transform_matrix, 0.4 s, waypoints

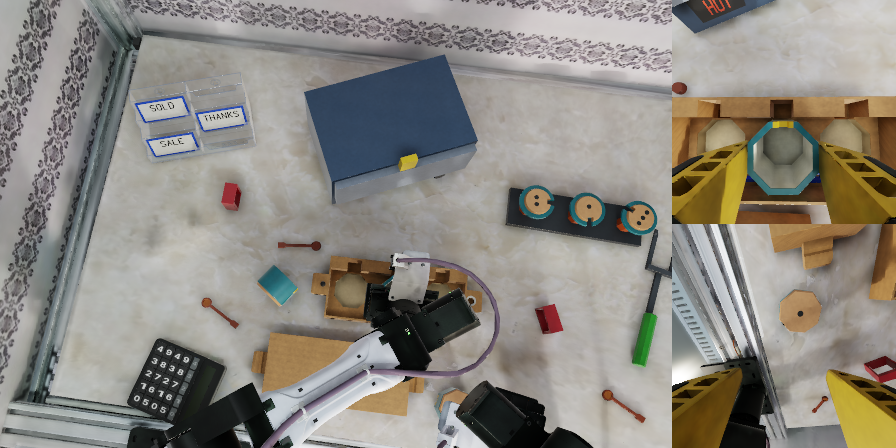R 103 -164 115, 0 -1 -100, 98 -18 0, 81. L 304 -8 51, 49 2 -87, 1 -100 -1, 58. Camera 188 83 946, 24 3 -97, 13 -99 0
right matrix: 0.178 0.984 0.003 0.103 0.984 -0.178 -0.008 -0.164 -0.008 0.004 -1.000 0.115; gripper: 0.081
left matrix: 0.872 0.008 0.489 0.304 0.001 -1.000 0.016 -0.008 0.489 -0.014 -0.872 0.051; gripper: 0.058

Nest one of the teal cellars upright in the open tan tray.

right matrix: 0.176 0.984 0.003 0.103 0.984 -0.176 -0.008 -0.164 -0.008 0.004 -1.000 0.115
left matrix: 0.880 0.008 0.476 0.303 -0.006 -1.000 0.029 -0.007 0.476 -0.028 -0.879 0.043; gripper: 0.017
